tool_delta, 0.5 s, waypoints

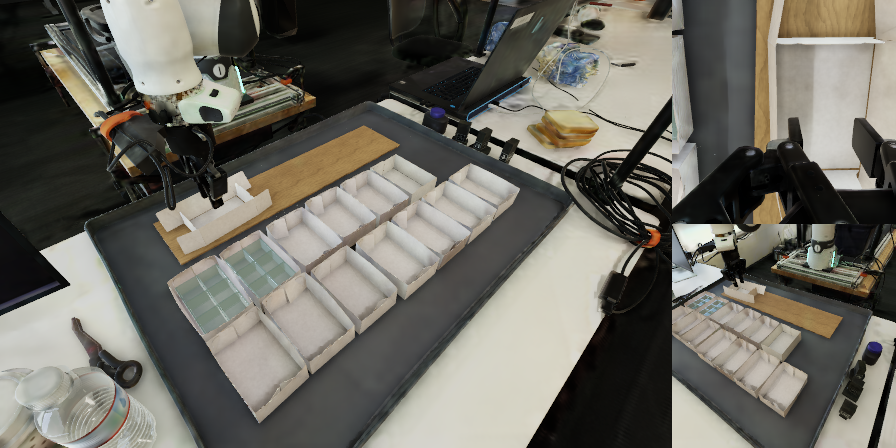R -232 406 463, -1 100 0, -70 -1 72, 39. Camera 469, 0 72 70, 100 -1 0

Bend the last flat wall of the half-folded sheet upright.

R491557492494499500516
